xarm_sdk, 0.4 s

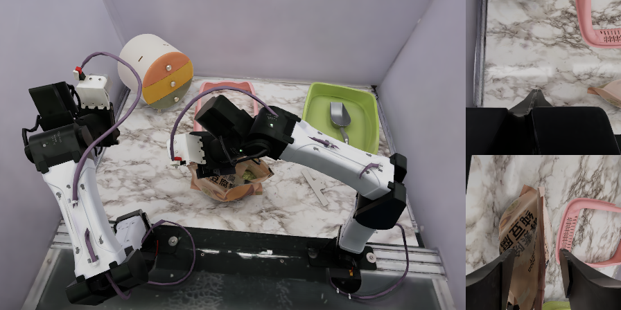R 152 100 272, 16 61 -78, 88 27 39, 54. L 199 353 303, 81 2 -59, 3 -100 0, 0. Camera -184 27 827, 54 3 -84, 7 -100 1
right.set_servo_cartesian([151.6, 99.8, 272.2, 153.1, -29.2, 120.9])
right.set_gripper_position(511)
left.set_servo_cartesian([199.2, 352.6, 303.3, 179.8, -54.1, 1.7])
left.set_gripper_position(0)

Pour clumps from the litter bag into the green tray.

right.set_servo_cartesian([158.6, 143.8, 218.6, 154.5, -28.7, 119.1])
right.set_gripper_position(514)
left.set_servo_cartesian([199.5, 352.4, 303.0, 179.8, -54.1, 1.7])
